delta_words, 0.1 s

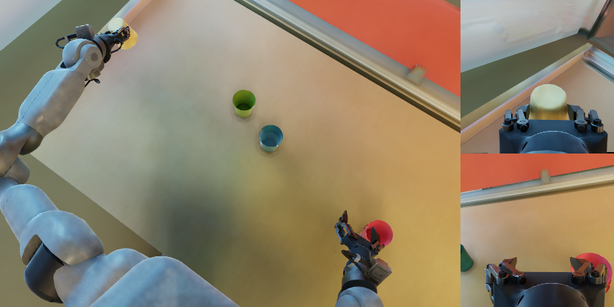R 346 1126 202, 24 62 75, 86 23 -46, 89. L -359 1153 824, 10 62 78, 96 -26 9, 61. Camera 1322, 0 94 33, 100 0 0

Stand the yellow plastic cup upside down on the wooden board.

R right 22 down 5 near 27 tipnear 3 tipright 4 open 1 L left 25 down 5 away 20 tipaway 1 ccw 1 tipleft 6 close 16
